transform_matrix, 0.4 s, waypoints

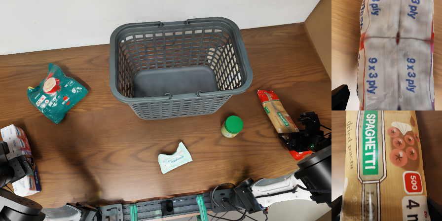R 194 -497 50, 56 11 -82, 5 -99 -10, 72. L 208 511 53, 44 16 -88, 33 -94 0, 93. Camera 21 -1 830, 39 -5 -92, -13 -99 0
right matrix: 0.825 0.048 0.563 0.194 -0.017 -0.994 0.109 -0.497 0.565 -0.100 -0.819 0.050; gripper: 0.072
left matrix: 0.834 0.328 0.444 0.208 0.289 -0.945 0.155 0.511 0.471 -0.001 -0.882 0.053; gripper: 0.093

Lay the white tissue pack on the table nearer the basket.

right matrix: 0.825 0.048 0.562 0.194 -0.017 -0.994 0.110 -0.497 0.564 -0.101 -0.819 0.050; gripper: 0.033
left matrix: 0.839 0.333 0.431 0.206 0.302 -0.943 0.140 0.510 0.453 0.013 -0.892 0.044; gripper: 0.090
